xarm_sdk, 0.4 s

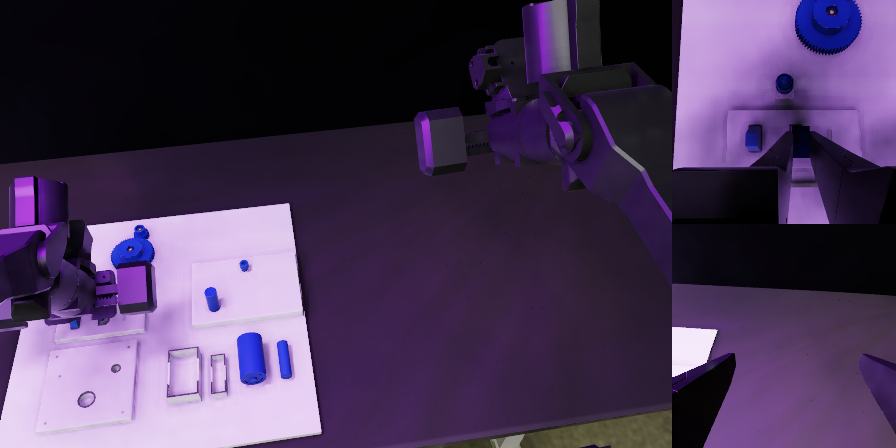R 349 -249 281, 78 2 -63, 2 -100 -1, 85. L 376 233 51, 43 -2 -90, -5 -100 0, 9. Camera -121 13 706, 65 -14 -75, -21 -98 0
right.set_servo_cartesian([349.0, -248.9, 281.2, -179.5, -50.9, 0.6])
right.set_gripper_position(844)
left.set_servo_cartesian([376.4, 232.6, 51.1, -179.9, -25.4, -3.1])
left.set_gripper_position(85)

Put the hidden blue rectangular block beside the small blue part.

right.set_servo_cartesian([349.1, -249.0, 281.0, -179.5, -50.9, 0.6])
left.set_servo_cartesian([376.4, 232.4, 41.8, -179.9, -25.4, -2.7])
left.set_gripper_position(0)
